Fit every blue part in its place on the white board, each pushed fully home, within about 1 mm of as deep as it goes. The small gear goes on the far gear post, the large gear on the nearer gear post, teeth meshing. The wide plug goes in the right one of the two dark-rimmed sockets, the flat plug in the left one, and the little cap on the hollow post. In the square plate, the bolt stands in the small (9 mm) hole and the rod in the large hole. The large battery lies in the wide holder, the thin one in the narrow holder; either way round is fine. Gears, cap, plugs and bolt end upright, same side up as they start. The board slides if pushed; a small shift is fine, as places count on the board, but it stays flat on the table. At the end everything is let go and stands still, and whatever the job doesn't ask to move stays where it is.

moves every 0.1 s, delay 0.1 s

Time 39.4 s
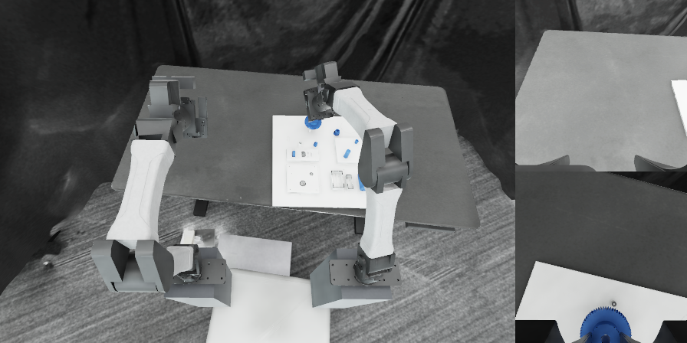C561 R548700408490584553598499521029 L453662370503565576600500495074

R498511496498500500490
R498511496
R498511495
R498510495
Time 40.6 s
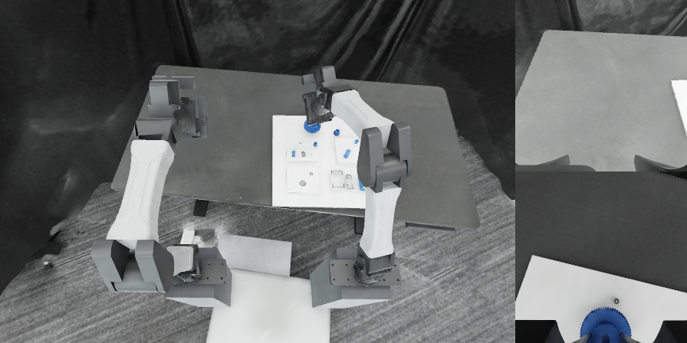C561 R548703407490585551598499521029 L453662370503565576600500495074

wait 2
R498502499499499499490
R496505499
R497505499
R498506499498499499490
R501505500
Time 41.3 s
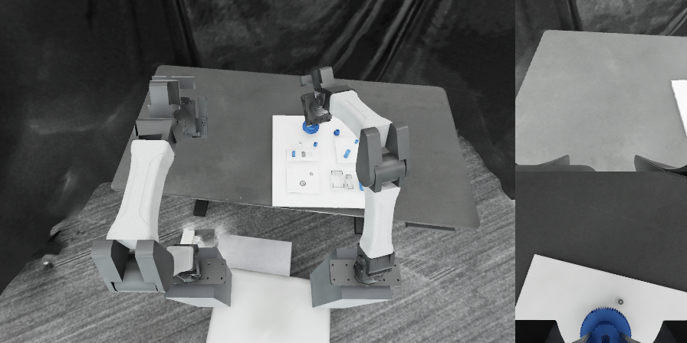C561 R546705407490586550598499522029 L453662370503565576600500495074

R502506501
R502505501498500499490
R501504501
R501504501
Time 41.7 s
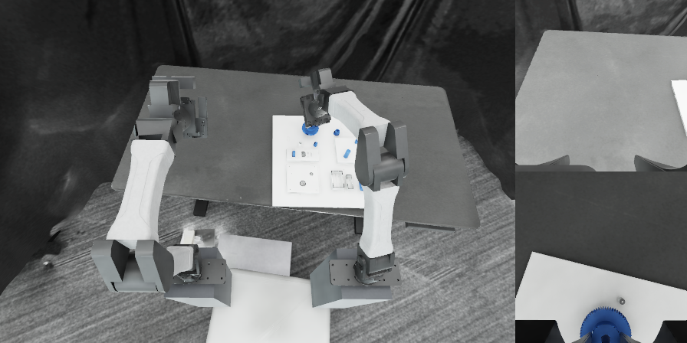C561 R546706406490587549598499522029 L453662370503565576600500495074

R501504501
R501504501
R501504501
R501504501
R501504501
R502504500
R502504500
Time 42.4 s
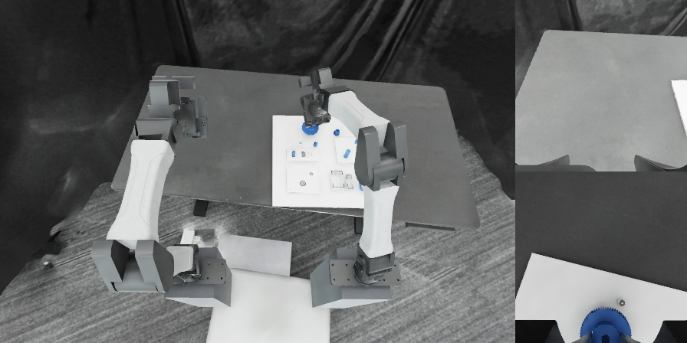C561 R546706407490586549598499522029 L453662370503565576600500495074

R502504499
R506502501499501498490
R510499503501502497490
R514499503501503496490
